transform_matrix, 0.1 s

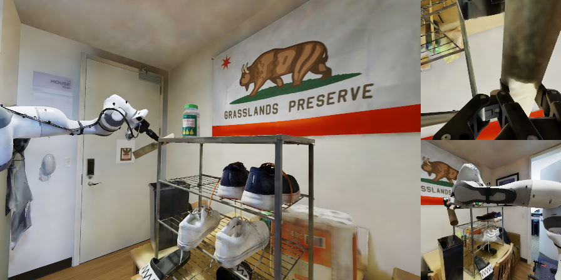R 691 442 610, 79 -2 -61, 19 96 20, 34. Camera 257 -506 601, 66 75 3, 75 -66 2
matrix: -0.586 0.186 0.788 0.691 0.274 0.961 -0.023 0.442 -0.762 0.203 -0.615 0.610; gripper: 0.034

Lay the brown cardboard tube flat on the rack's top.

matrix: -0.639 0.284 0.715 0.608 0.364 0.930 -0.044 0.406 -0.678 0.232 -0.698 0.645; gripper: 0.000
